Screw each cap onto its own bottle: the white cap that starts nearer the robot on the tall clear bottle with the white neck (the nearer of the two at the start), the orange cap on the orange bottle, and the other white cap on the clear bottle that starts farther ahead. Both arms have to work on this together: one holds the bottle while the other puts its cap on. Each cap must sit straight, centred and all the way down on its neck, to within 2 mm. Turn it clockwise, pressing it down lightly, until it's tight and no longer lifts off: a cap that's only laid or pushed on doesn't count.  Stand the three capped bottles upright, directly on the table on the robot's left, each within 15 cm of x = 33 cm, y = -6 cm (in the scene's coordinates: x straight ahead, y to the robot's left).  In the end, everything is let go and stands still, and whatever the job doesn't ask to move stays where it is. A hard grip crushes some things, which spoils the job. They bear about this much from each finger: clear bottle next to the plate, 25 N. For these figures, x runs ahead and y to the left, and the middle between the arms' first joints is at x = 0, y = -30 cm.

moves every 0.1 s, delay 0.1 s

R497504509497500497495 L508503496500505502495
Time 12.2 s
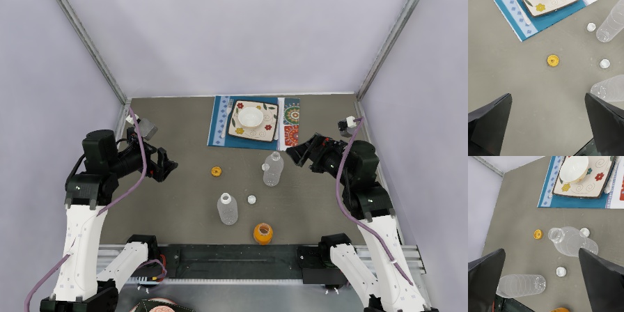C560 R544667350455531584577560519087 L444664347556547568579494439087

R494509518494499494495 L516506493499511504495
R487516537489498487490 L533511484499521508490
R481517551487497482490 L546515478498530511490
R478514560487496479490 L558517472497537513490
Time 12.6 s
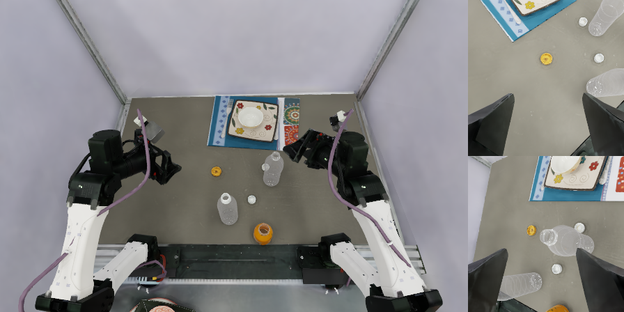C560 R541674357456543579581557513079 L450666344563550560571496430079

R479515562487496478490 L562515469497540514494
R485513552489497480493 L566510468497538513500
R488508543492497483500 L569505467497536511500
R493504528494497488500 L570506466495531509500
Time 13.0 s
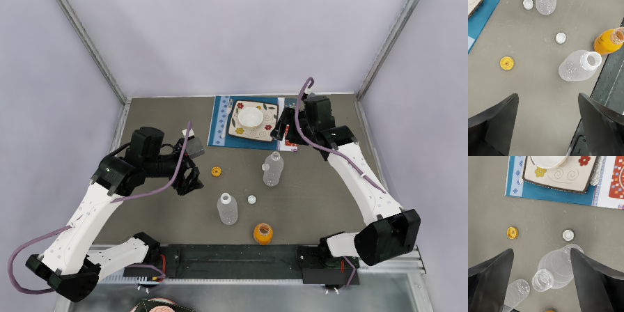C560 R534682377464565567590543507067 L472673334574563525536496407071

R496502519496497491500 L571508467493526508500
R498498508498498494500 L570514467493519508500
R499494502500498497500 L570519466493514508500
R499491500502498498500 L563530464496508507500
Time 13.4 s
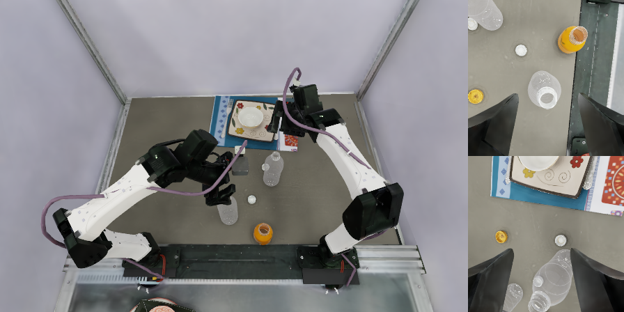C560 R533686383469573561593536505067 L494680322569573496506490401071

R498489500503498499500 L560535464500504504500
R497488501503498499500 L546541470506499501500
R498488501503498499500 L535549476510497499500
R497488501503498499500 L523548488510494497500
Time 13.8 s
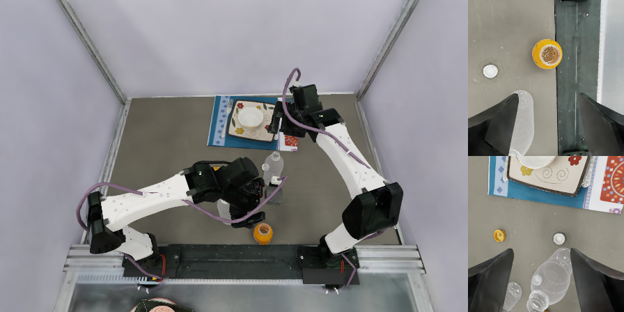C560 R533686383469573560593535505067 L509694308560579488496488401071

R497487502503498500500 L519540497511493494500
R497487502504498500500 L519523505509494492500
R497487502504498500500 L520511506507495491500
R497488502504498500500 L519498506504497491500
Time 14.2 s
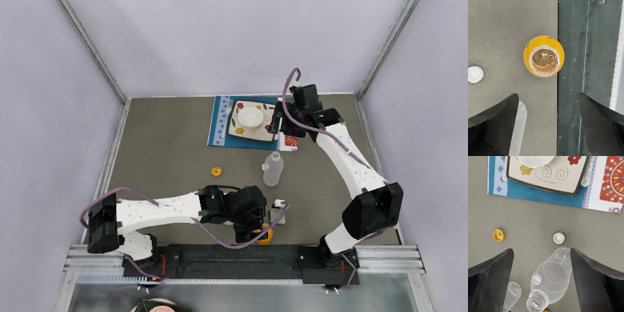C560 R533686383469574560594535505067 L510710304557582496499496400071

R497488502504498500500 L516495504503497492500
R497488502504498500500 L511495502501498494500
R497488502504498500500 L508496500501499496500
R497488502504498500500 L507496499500499497500
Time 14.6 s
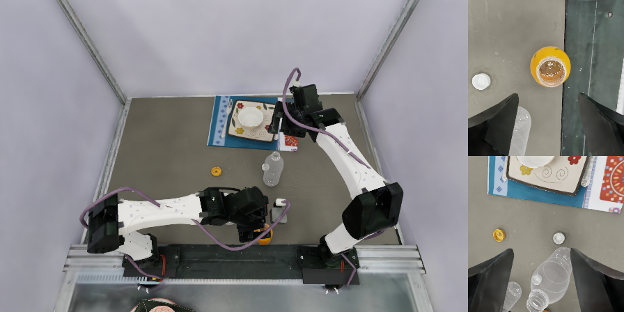C560 R533686383469574560594535505067 L513710306561579500501499400071

R497488502503498500500 L507496499500499497500
R497489502503498500500 L506496499500499497500
R498492501 L507496499500500497500
R499498499 L506496499500500497500
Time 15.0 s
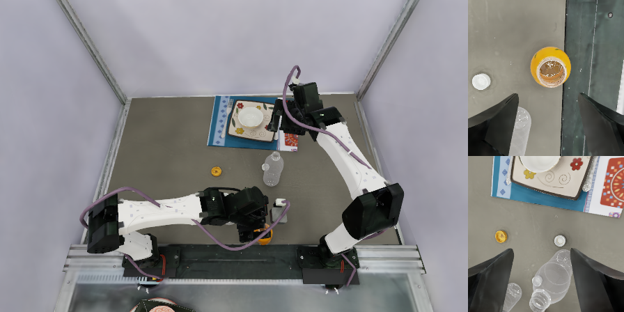C560 R533684383469572562593535507067 L513710306561579500501499400071

L506496499500500497500
L506496499500500497500
L506496499500500497500
L506496499500500497500
L506496499
L505497499
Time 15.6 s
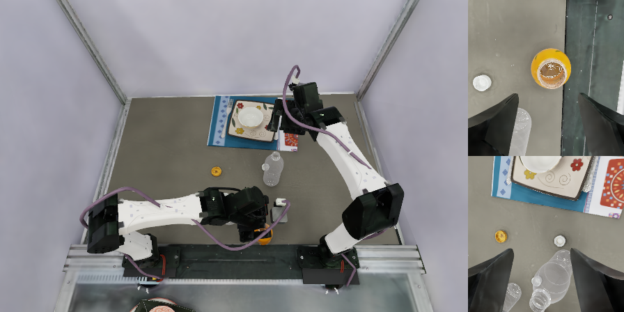C560 R533684383468572562594534508067 L514710306562578500502499400071

L503498498
L502499498
L502499498
L501499499
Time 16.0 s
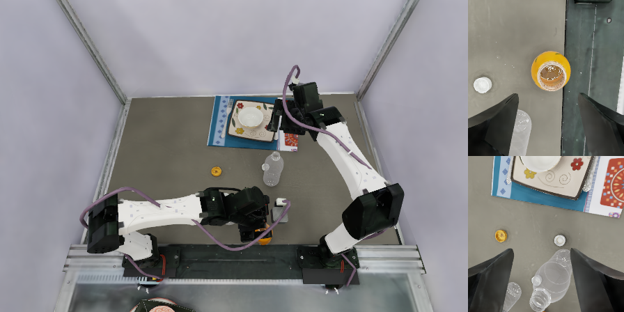C560 R532683383468572562594534508067 L514710306563578500502499400071

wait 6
L504505498
L507510497
L510518497
L511527498
L510530499
L510527500
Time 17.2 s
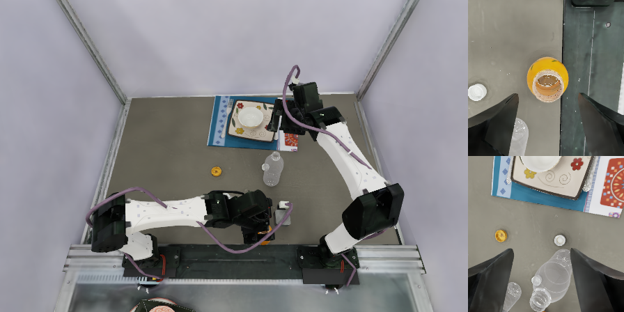C560 R532683383468572562594534508067 L517714305563578499501498400071

L509520501
L508514502
L506509503
L504507502
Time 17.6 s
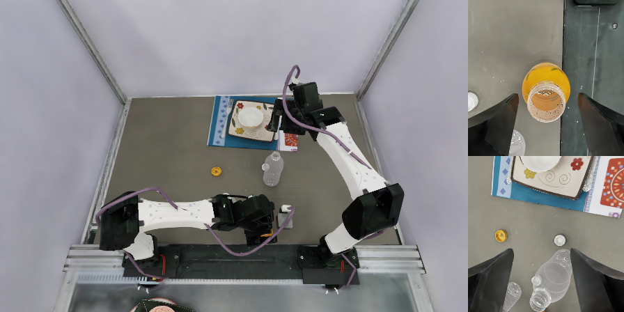C560 R532683383468572562594534508067 L519720304563578499501498400071

L502506502501499500495
L500506502501499501495
L499506501501499501490
L498506501501499501490
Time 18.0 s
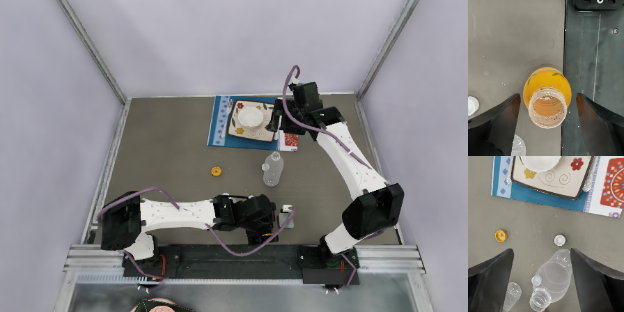C560 R532683383468572562594534508067 L520720304564577499501498400066

L498506501501499501490
L498505501501499502490
L498504501501499502490
L498504501501500501490
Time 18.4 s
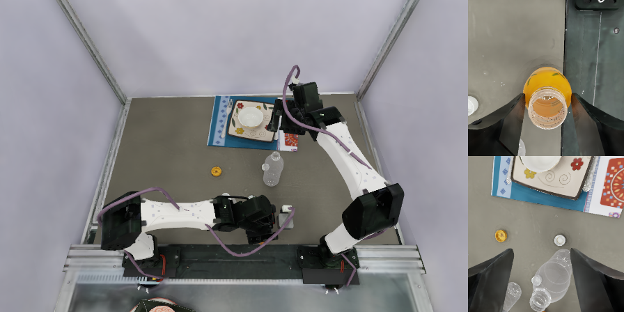C560 R532683383468572562594534508067 L520721304564577500501499400053

L498504501501500501490
L498504502500500501490
L498504502500500501490
L498504501500500501505
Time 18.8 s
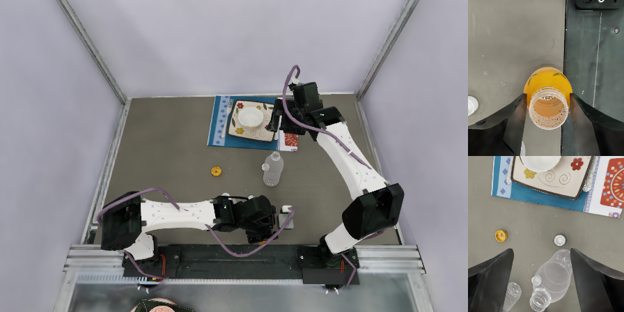C560 R532683383468572562594534508067 L520721304564577500501499400050

L498504501
L498494501
L498483501
L499468503
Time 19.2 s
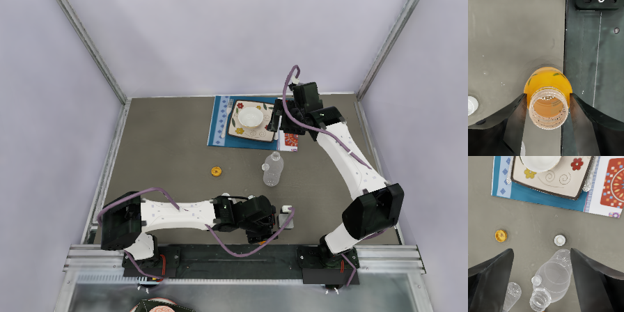C560 R532683383468572562594534508067 L520721304564577500501499400050

L500453504501499501500
L499439524501494499500
L493433543501489499500
L481439564501483501500
